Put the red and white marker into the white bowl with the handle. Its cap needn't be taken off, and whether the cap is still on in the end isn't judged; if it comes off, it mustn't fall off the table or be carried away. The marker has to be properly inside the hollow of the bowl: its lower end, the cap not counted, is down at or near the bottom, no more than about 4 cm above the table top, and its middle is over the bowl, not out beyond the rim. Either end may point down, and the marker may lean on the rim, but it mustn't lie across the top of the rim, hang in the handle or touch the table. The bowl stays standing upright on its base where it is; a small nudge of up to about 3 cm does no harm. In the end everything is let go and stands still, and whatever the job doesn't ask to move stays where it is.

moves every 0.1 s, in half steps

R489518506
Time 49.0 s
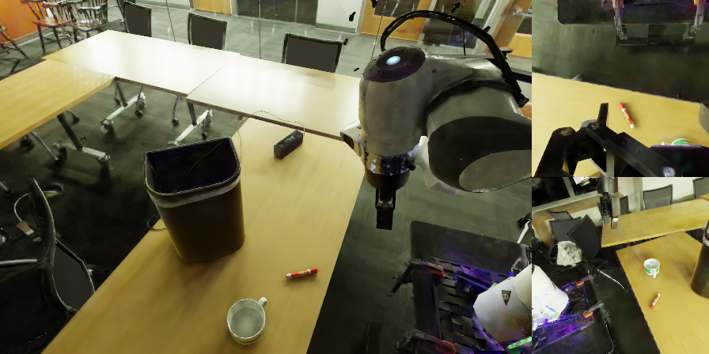C545 R564624350528596511475518405088e659530316

R479536512500498500500
R463564521497494500500
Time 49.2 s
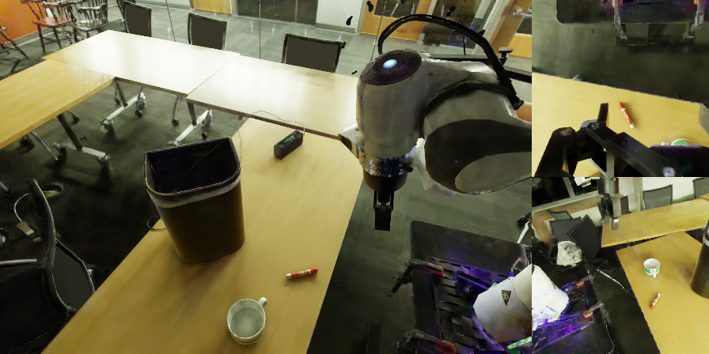C545 R563626350527596510475518405088e657530317

R450586531497492500500
R436614542496488498500
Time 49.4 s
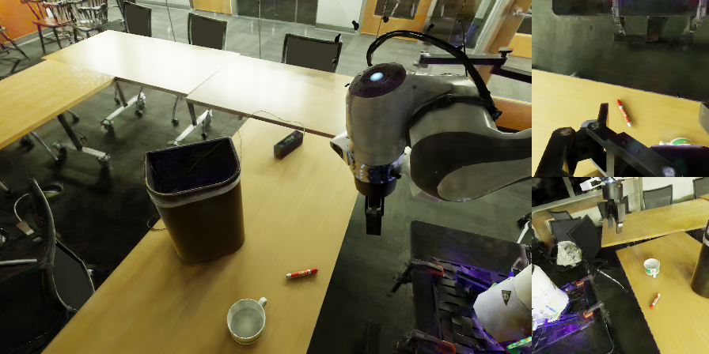C545 R559632351527596510476516404088e652529318

R427632553496484498500
R419646559495480497500
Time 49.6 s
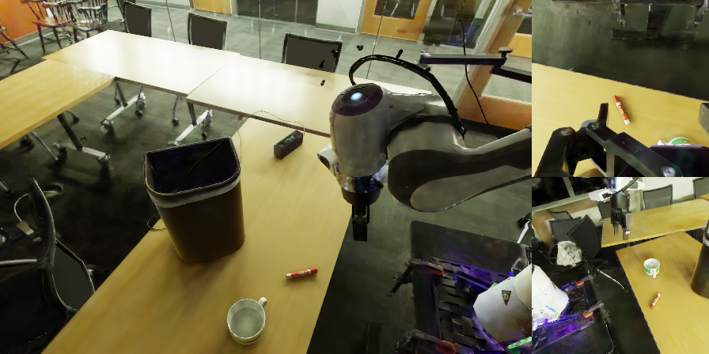C545 R555642354527596509480515403088e644530321

R415652563493478495500
R412652566493476495500
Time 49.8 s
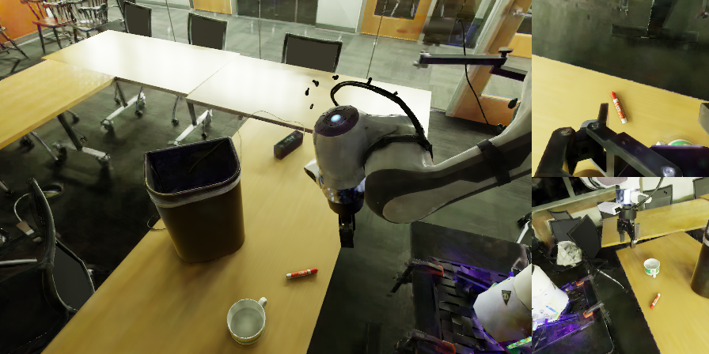C545 R550654357527596509485513402088e634531324

R407652567493474495500
R407654567492472496500
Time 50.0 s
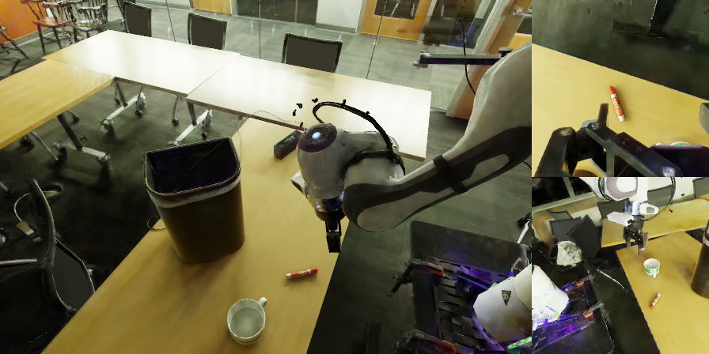C545 R545665360528596508491511401088e623535328

R409656566492472496500
R412658566492472496500
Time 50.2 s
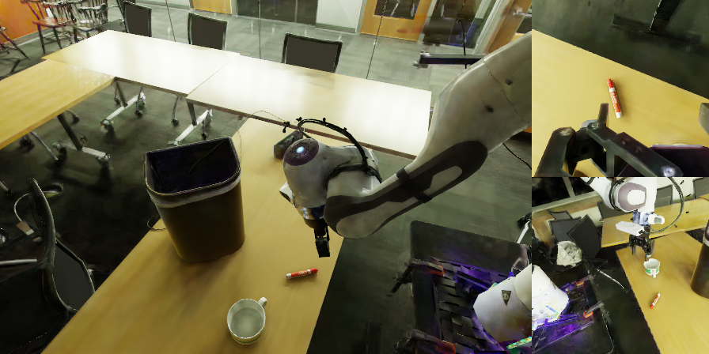C545 R539676364528596507497508400088e613540332

R412660566493472498500
R416664565493474498500
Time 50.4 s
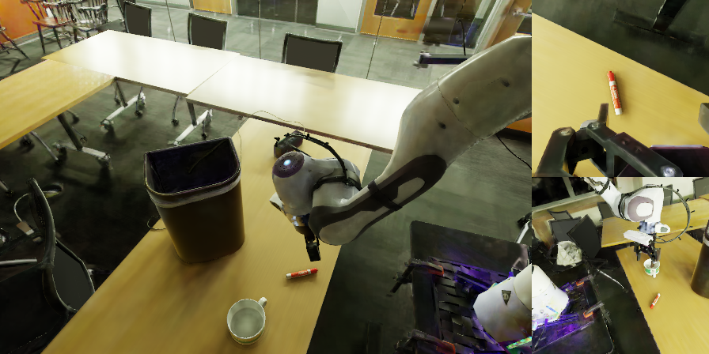C545 R535688367528596507504506400088e603547336

R420666564493474498500
R426670561493474498500
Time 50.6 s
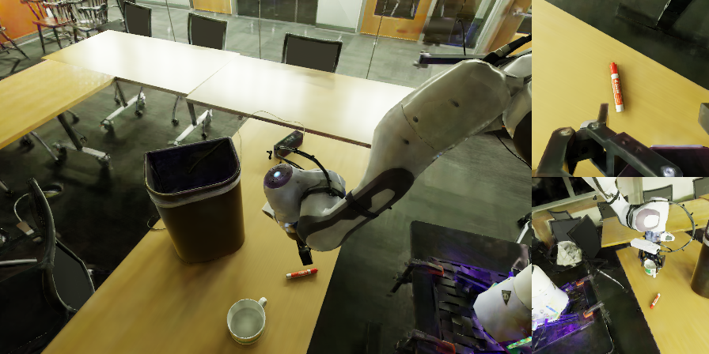C545 R531700370529596506509504401088e595555340

R431672560494476499500
R441666554494478499500
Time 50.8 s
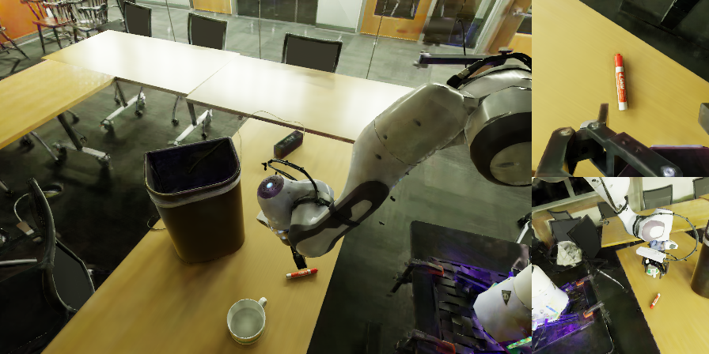C545 R527712374529595506515502401088e588564343

R450658549496482501500
R462638542496484501500
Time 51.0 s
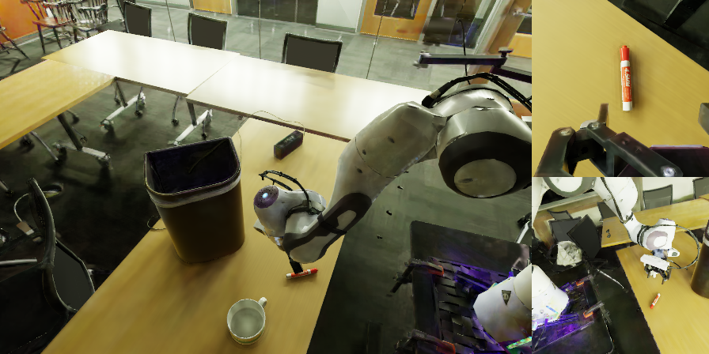C545 R526723376530595506518500402088e583574346

R471618537498488501500
R479588531500490503500
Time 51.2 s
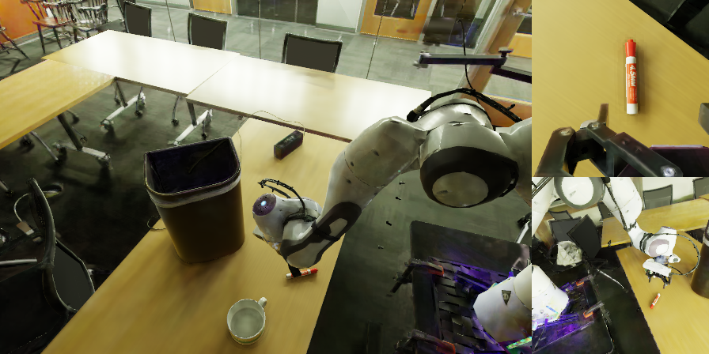C545 R525732377530595506521499402088e580581348

R484566524500494503500
R484536521501496504500
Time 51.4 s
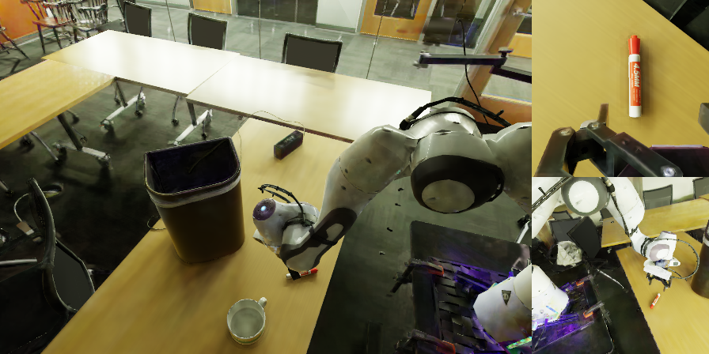C545 R525738378531595505521499402088e579585349

R484516518
R484504518501496504500
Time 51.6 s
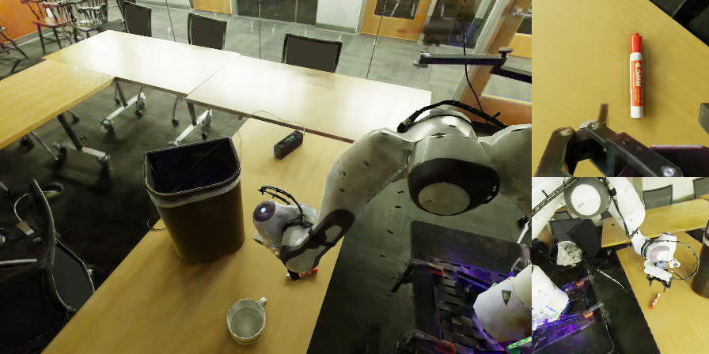C545 R525739378530595505521499402088e579587349

R486498517
R487498516
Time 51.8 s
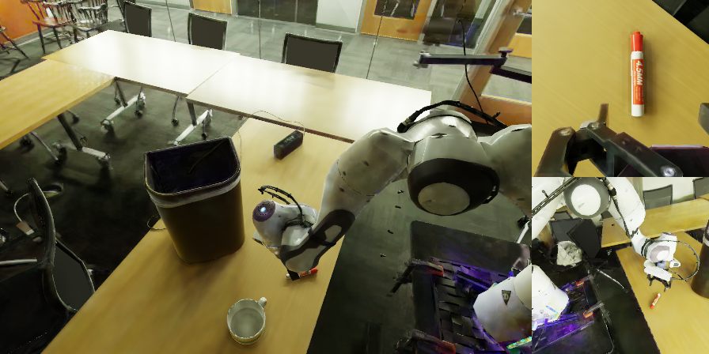C545 R524739379530595506522499402088e579587349

R489500515
R492502512
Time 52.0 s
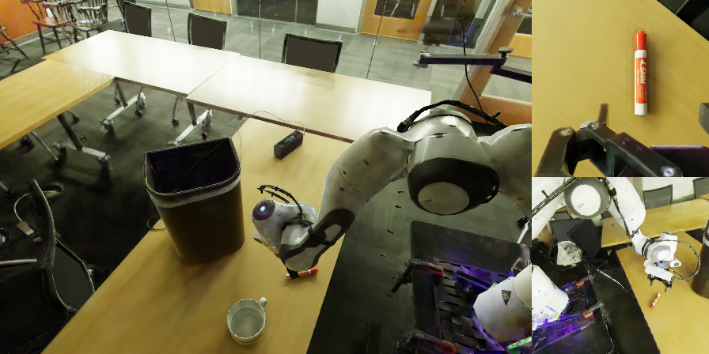C545 R524738380529595506522500403088e579587349

R495502507
R497504503
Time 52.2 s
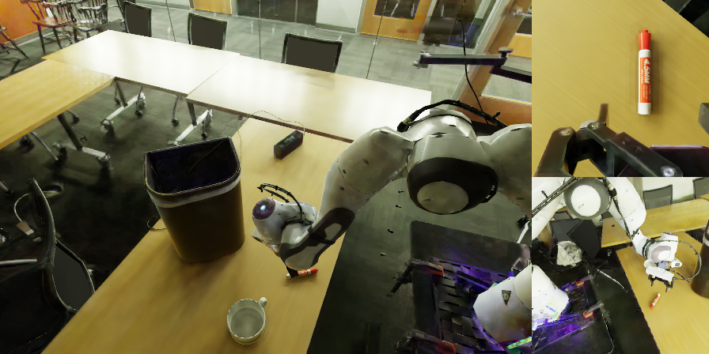C545 R523739381529596507523500403088e579587350

R497504497
R498502494
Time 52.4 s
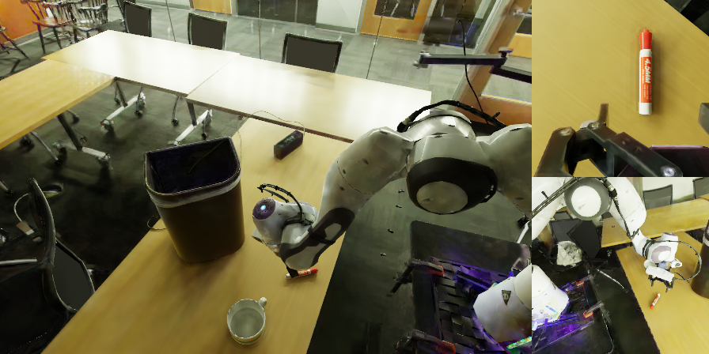C545 R523739381529596507523500403088e579587350

R499500496
hold
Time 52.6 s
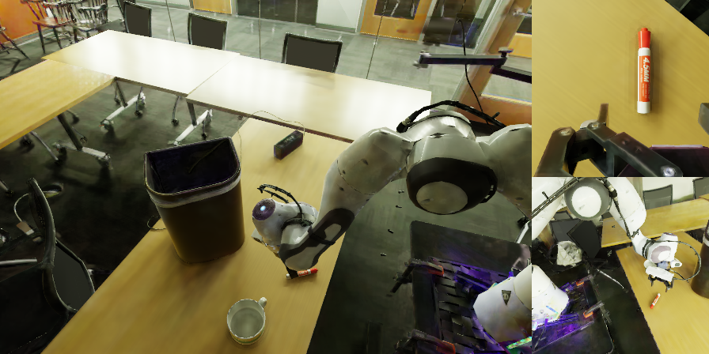C545 R523739380529596506523500403088e579587350

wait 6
R507516499
R513534500
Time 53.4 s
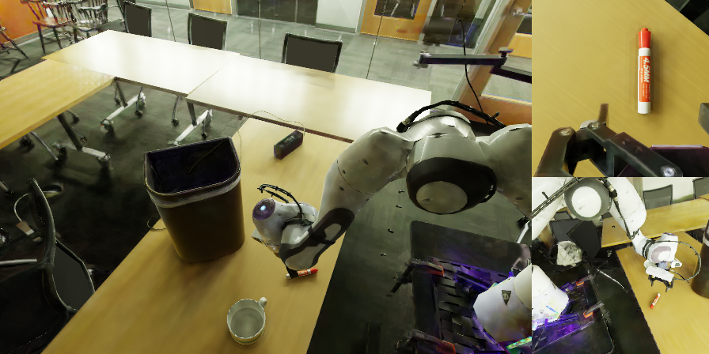C545 R523739380529596506523499403088e579588350

R521560501500498500493
R527580501500498500493
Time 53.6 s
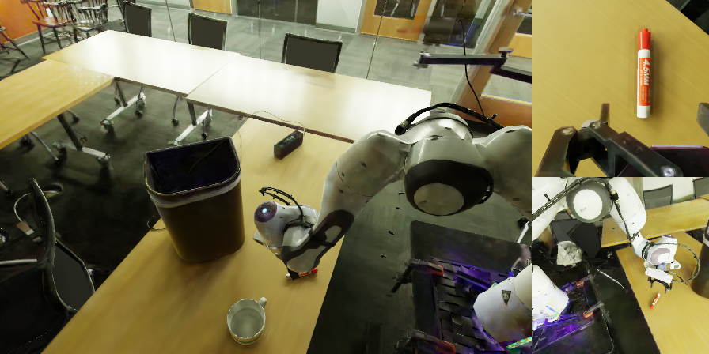C545 R525743380529596506524499403083e578590351

R525582505502498499489
R519576507502500499494
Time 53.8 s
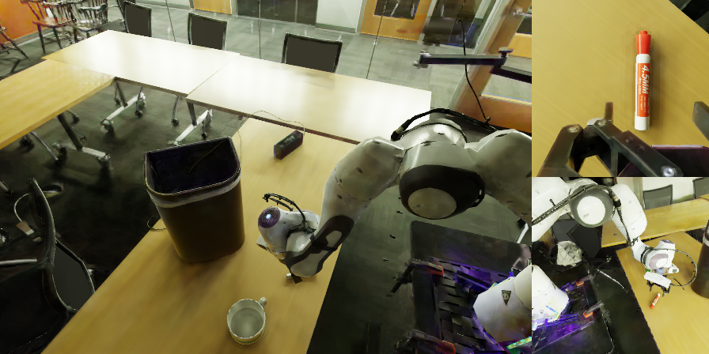C545 R527749379529596505524498403077e578593352

R512560511503500500489
R506546513503500500493
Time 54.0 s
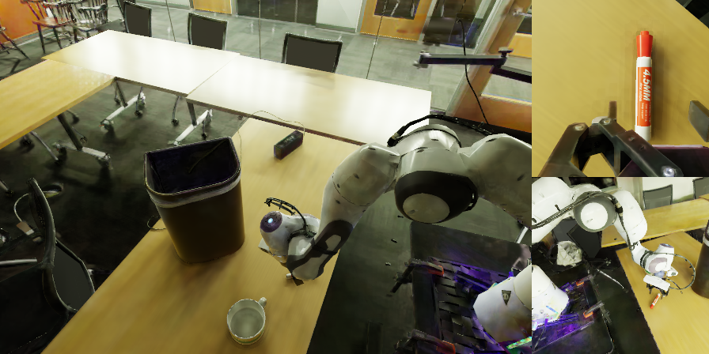C545 R529754379529596505524498403070e577597352

R503532513503500500489
R503524513503500500494
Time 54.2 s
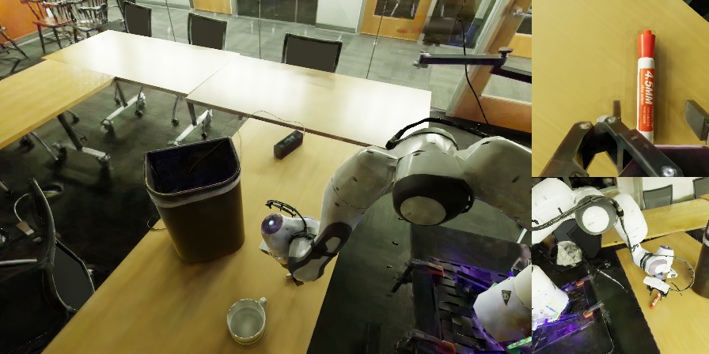C545 R529756379529596505524498403064e577599352

R500516513503500500490
R502512512503500500494
